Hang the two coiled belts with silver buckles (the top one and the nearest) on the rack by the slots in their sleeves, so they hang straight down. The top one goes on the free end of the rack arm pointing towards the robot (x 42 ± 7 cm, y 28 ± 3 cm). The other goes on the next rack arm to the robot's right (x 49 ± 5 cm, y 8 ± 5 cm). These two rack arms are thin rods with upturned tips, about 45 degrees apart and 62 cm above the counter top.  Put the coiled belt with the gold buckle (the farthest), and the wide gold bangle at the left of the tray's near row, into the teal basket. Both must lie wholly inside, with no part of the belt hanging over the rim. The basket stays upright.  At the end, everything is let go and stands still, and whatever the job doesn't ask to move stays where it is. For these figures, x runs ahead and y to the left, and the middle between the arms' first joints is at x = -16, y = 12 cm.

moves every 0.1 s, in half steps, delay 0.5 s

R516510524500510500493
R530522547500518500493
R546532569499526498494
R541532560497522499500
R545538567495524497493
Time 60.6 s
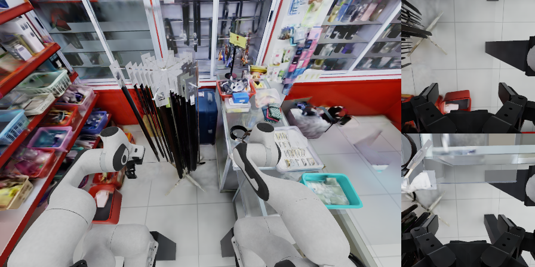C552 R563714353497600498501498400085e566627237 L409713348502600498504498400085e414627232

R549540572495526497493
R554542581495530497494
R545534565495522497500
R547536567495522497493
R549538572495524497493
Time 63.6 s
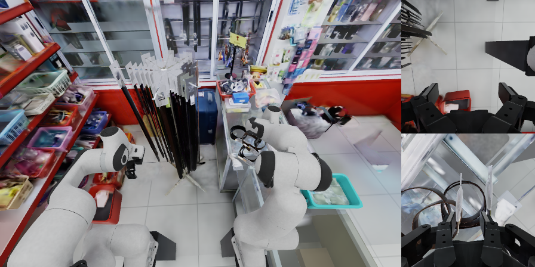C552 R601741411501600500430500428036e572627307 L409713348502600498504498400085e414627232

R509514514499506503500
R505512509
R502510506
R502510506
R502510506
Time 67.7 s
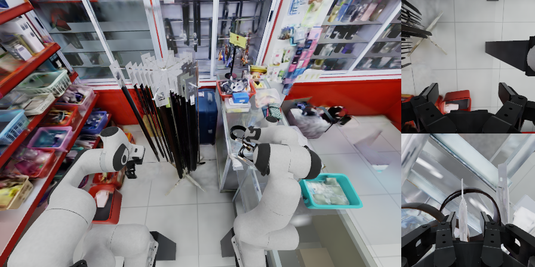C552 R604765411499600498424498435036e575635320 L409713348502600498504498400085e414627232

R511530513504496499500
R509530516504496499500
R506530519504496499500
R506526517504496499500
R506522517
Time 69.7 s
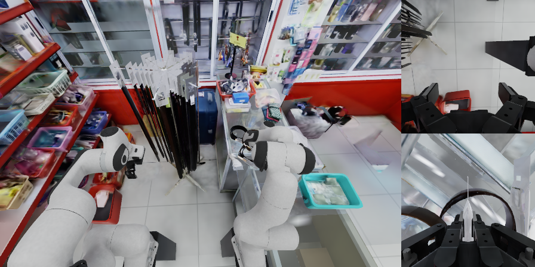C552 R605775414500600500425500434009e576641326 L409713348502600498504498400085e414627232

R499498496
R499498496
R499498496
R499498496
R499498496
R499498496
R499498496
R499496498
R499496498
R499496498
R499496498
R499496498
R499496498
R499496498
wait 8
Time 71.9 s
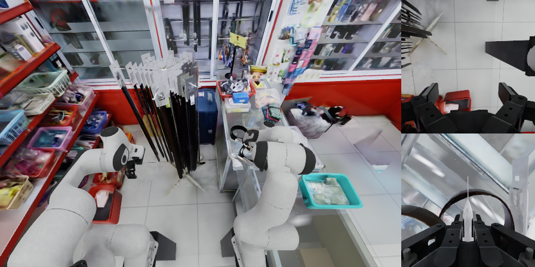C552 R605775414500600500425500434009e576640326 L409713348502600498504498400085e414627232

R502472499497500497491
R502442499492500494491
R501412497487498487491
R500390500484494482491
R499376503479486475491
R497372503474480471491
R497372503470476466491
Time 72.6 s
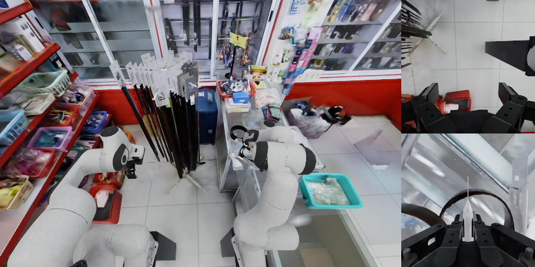C552 R605773414500600499425500434009e576639324 L409713348502600498504498400085e414627232

R500374506469474464491
R501376508468472462491
R503378509470472461491
R502376512474470458491
R502376512476468459491
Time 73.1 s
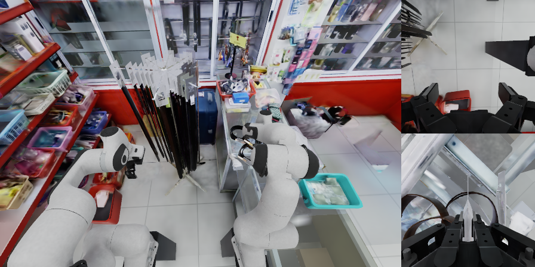C552 R604754413512599489430500428009e572634319 L409713348502600498504498400085e414627232

R497374511478466459491
R497370509478466459491
R494368508478466459491
R492368509479464461491
R489366510480464460491
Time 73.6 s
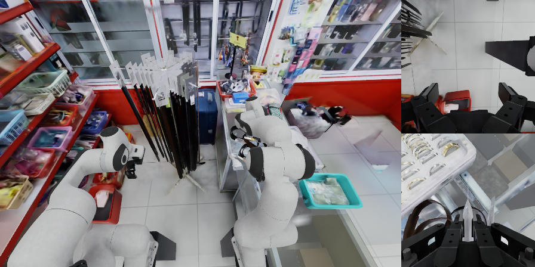C552 R602730413537590477445501416009e566631315 L409713348502600498504498400085e414627232

R487364511485462461491
R484360509487462460491
R482358508489462461491
R480358504489462461491
R479360501489462461491
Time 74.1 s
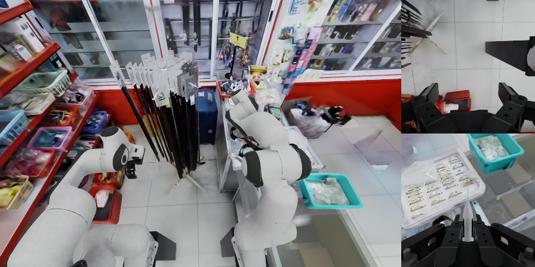C552 R601704414566572479467502406009e561629311 L409713348502600498504498400085e414627232

R477362499491460461491
R476364497494458462491
R473364496498458463491
R473364496499458465491
R473364501501456464491
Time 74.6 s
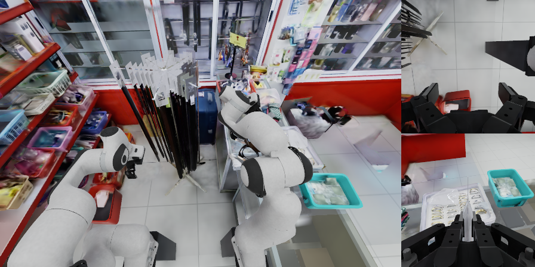C552 R598680416584554493489503401009e559626304 L409713348502600498504498400085e414627232

R473366502501454464491
R470364504504454467491
R468362504506452468491
R465356503507452470491
R465354501509452470491
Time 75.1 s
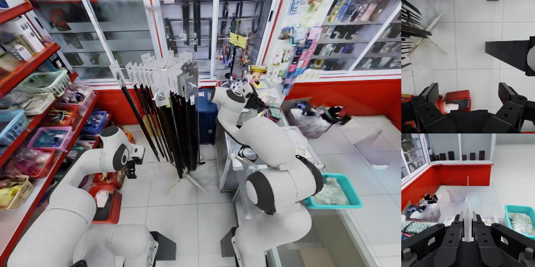C552 R592651418594531518518503402009e560622290 L409713348502600498504498400085e414627232

R461354498508454472491
R459356497508454474491
R458356493504456482491
R456356489502458487491
R453352486501458491491
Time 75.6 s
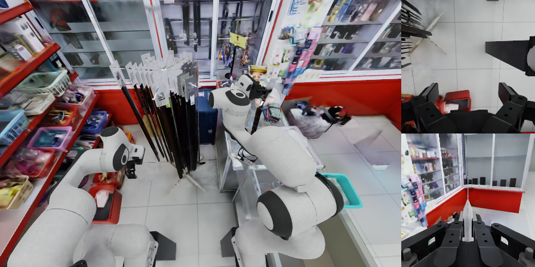C552 R586625420588511546546503411009e565620276 L409713348502600498504498400085e414627232

R451348487502458493491
R448350490501458496491
R447352492499460498491
R441356494499460498491
R437358495499458498491
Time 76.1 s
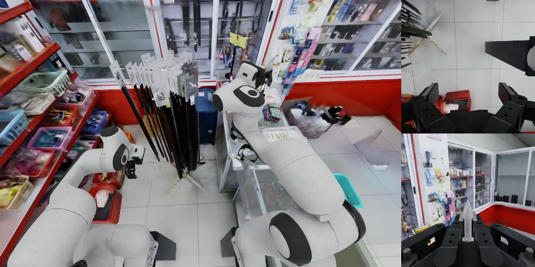C552 R576598417571500571571501429009e570620264 L409713348502600498504498400085e414627232

R429368494499458498491
R422376494499458498491
R413390491499456498491
R405400492499454498491
R403416494499456498491
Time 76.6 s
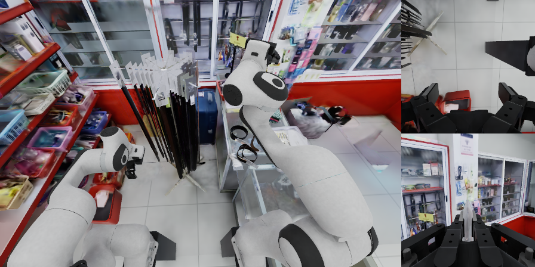C552 R565571413549497587587500451009e574621259 L409713348502600498504498400085e414627232

R406430495499458498491
R416444500499462498491
R414454501499464498491
R412458502499464498491
R410462500501466497491
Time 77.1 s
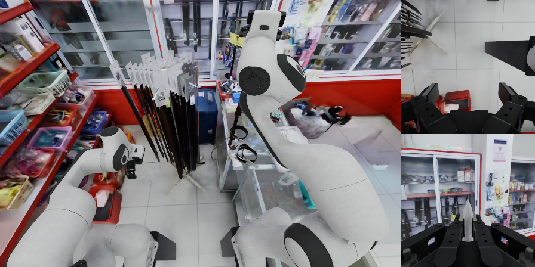C552 R549552407522496598598500478009e577621261 L409713348502600498504498400085e414627232

R405466498501464497491
R400470497501464497491
R398474498501464497491
R396480497502464499491
R394486497502462499491
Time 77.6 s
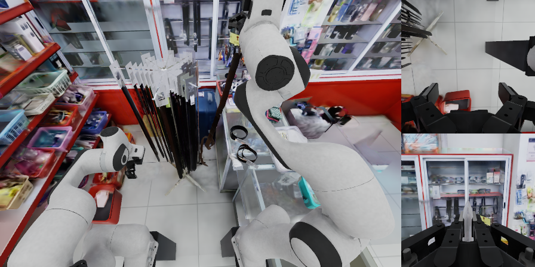C552 R533545402497497600600501503009e580621263 L409713348502600498504498400085e414627232

R398490498502464499491
R396502498501464497491
R396510497500464500491
R402516497500466500491
R402526497495468504491
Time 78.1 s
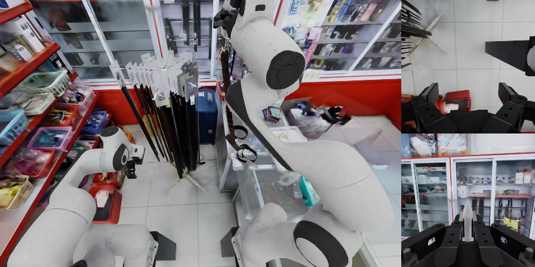C552 R516543397474497597597501526009e582621266 L409713348502600498504498400085e414627232

R404532496490472508491
R408536497488474508491
R410542496488474508491
R413548497486474509491
R415554497486474509491
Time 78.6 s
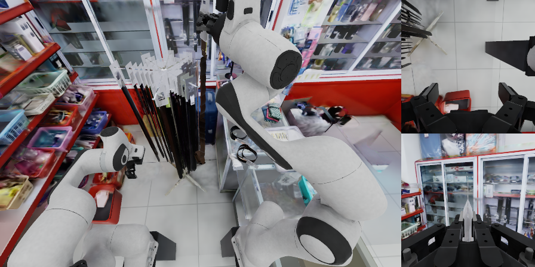C552 R500545393454498589589503546009e583621270 L409713348502600498504498400085e414627232

R418560495486476509491
R420564495487476511491
R422568494487476511491
R442550496492480507491
R444550495492480507491
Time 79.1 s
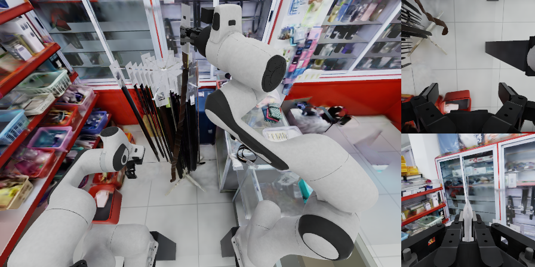C552 R486553390441503581581513558009e584622273 L409713348502600498504498400085e414627232

R442552492490478509491
R437560487487476511491
R448550488490480508491
R447552486490478508491
R446552482490478509491
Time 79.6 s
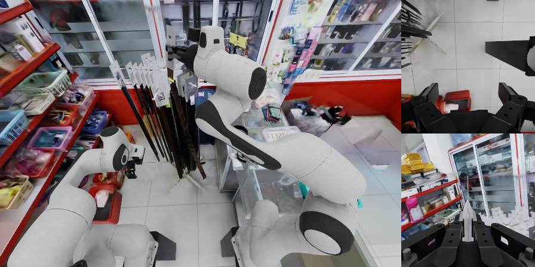C552 R473567388431506572571524566009e584622276 L409713348502600498504498400085e414627232

R439560480489474510491
R450548483490480509491
R450550483490478509491
R448550482489478510491
R441558480489474510491
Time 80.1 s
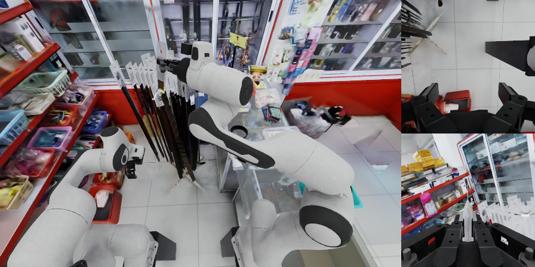C552 R463577387423508563561534571009e585622281 L409713348502600498504498400085e414627232

R452544482490478509491
R453550486490478509491
R454552490489476512491
R453558492487474513491
R458568499486472515491
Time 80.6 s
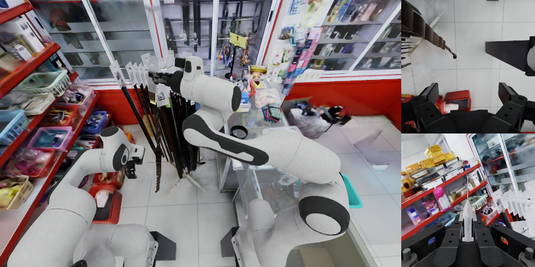C552 R452589384415508552550543575009e586624288 L409713348502600498504498400085e414627232

R463574508484470516491
R475554508488474515491
R486552515488474515491
R494544519490476516491
R497540522492478515491
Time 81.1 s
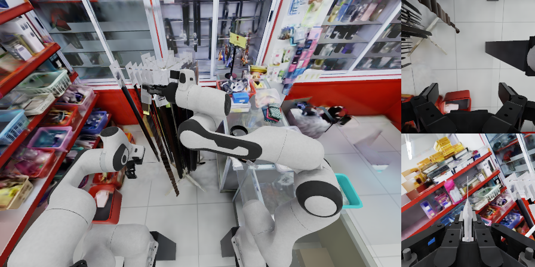C552 R444602384409508541539552576009e587628300 L409713348502600498504498400085e414627232

R497522516496482512491
R496516514497484511491
R496510512497486509491
R494510513499486509491
R494510513500488506491
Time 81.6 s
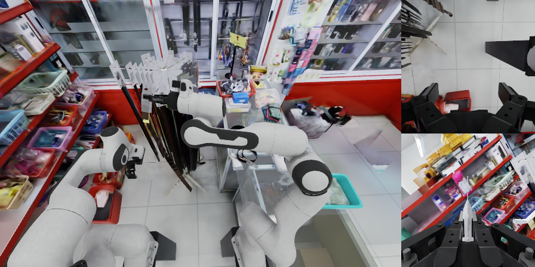C552 R441616388405506529527561574009e591637315 L409713348502600498504498400085e414627232

R494508513502488506491
R494506513502490506491
R494504513502490506491
R494504513502490506491
R494502513504490505491
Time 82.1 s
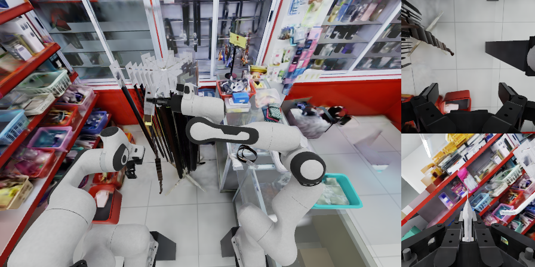C552 R441622390403503523519566572009e594645324 L409713348502600498504498400085e414627232

R493498511506492504491
R495492510506494504491
R494488508506496504491
R494486506506496504491
R492486507507496502491
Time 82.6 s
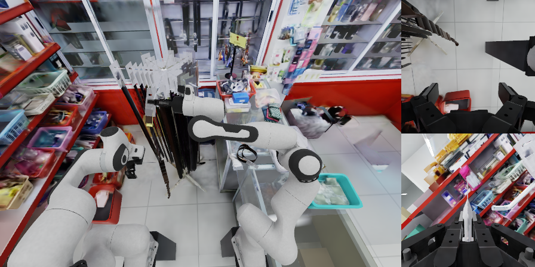C552 R441625392402503519516568571009e595649328 L409713348502600498504498400085e414627232

R492486507507496502491
R494488508505498503491
R495490510
R498492507
R499496504
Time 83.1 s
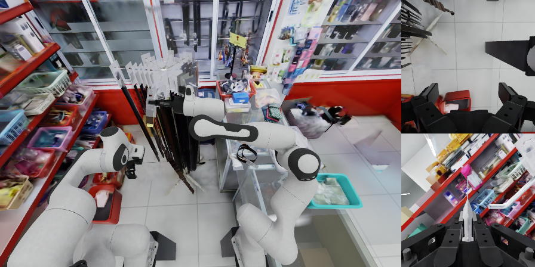C552 R441626392402502518514568571009e595651330 L409713348502600498504498400085e414627232

hold
hold
hold
hold
hold
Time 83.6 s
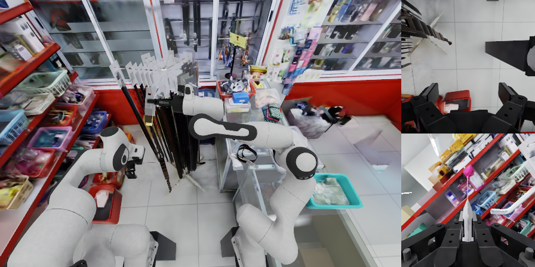C552 R440624393401500517512567573009e594653332 L409713348502600498504498400085e414627232

hold
hold
hold
hold
hold
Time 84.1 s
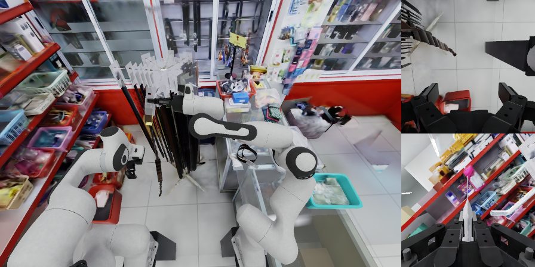C552 R440624393401500517512567573009e594653332 L409713348502600498504498400085e414627232

hold
hold
hold
hold
hold
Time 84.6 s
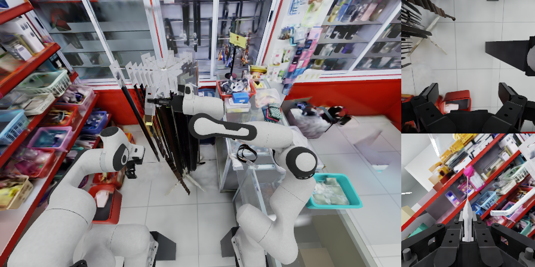C552 R440624393401500517512567573009e594653332 L409713348502600498504498400085e414627232

hold
hold
hold
hold
hold
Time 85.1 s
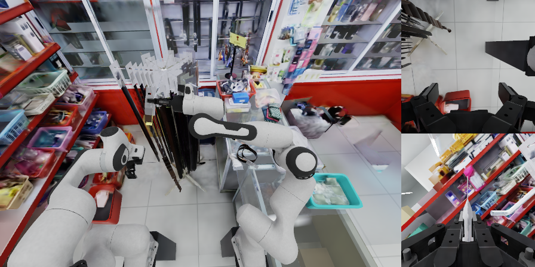C552 R440624393401500517512567573009e594653332 L409713348502600498504498400085e414627232

hold
hold
hold
hold
hold
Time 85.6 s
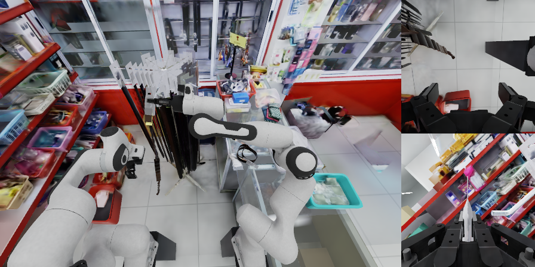C552 R440624393401500517512567573009e594653332 L409713348502600498504498400085e414627232

hold
hold
hold
hold
hold
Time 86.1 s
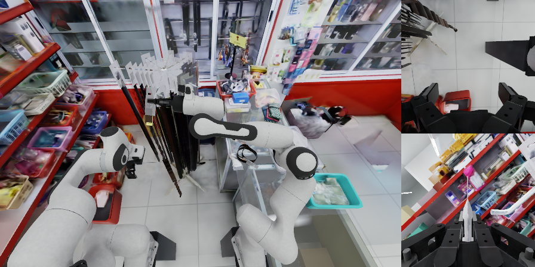C552 R441624393401500517512567573009e594653332 L409713348502600498504498400085e414627232

hold
hold
hold
hold
hold
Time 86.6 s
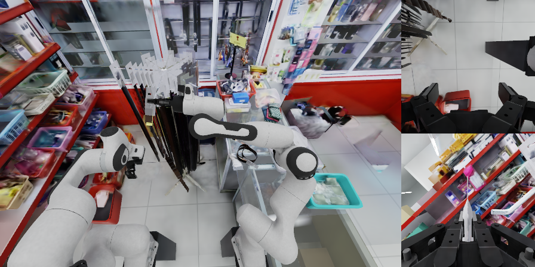C552 R441624393401500517513567573009e594653331 L409713348502600498504498400085e414627232

hold
hold
hold
hold
hold
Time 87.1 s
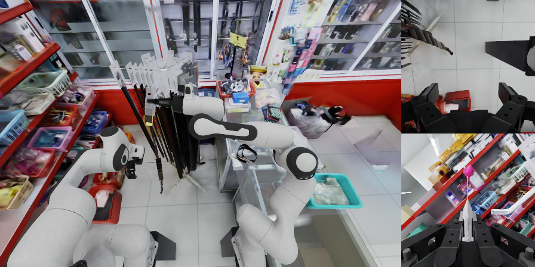C552 R441624393401500517513567573009e594652331 L409713348502600498504498400085e414627232

hold
hold
hold
hold
hold
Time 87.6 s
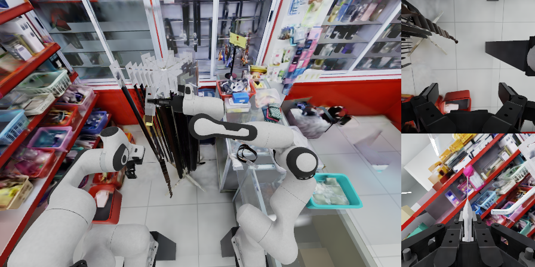C552 R441624393401500517513567573009e594652331 L409713348502600498504498400085e414627232

hold
hold
hold
hold
hold
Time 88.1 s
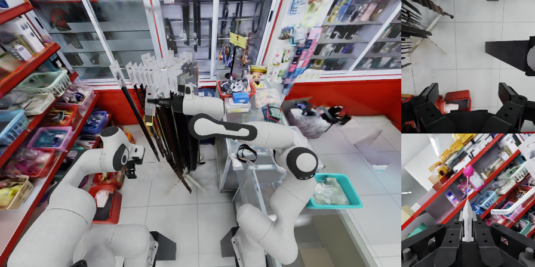C552 R441624393401500517513567573009e594652331 L409713348502600498504498400085e414627232

hold
hold
hold
hold
hold
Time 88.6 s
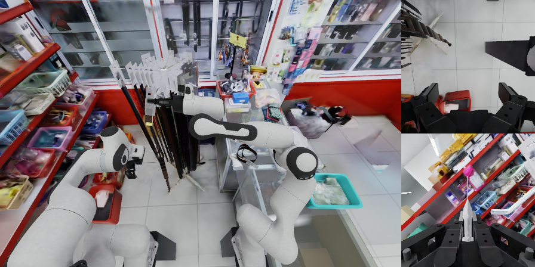C552 R441624393401500517513567573009e594652331 L409713348502600498504498400085e414627232

hold
hold
hold
hold
hold
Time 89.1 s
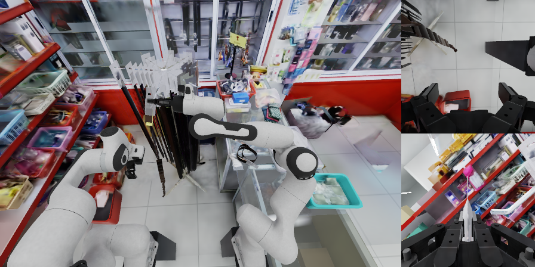C552 R441624393401500517513567573009e594652331 L409713348502600498504498400085e414627232

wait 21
R501510502
R502520506
R504526505
R503522503
R504520499
R505518496
R506520494
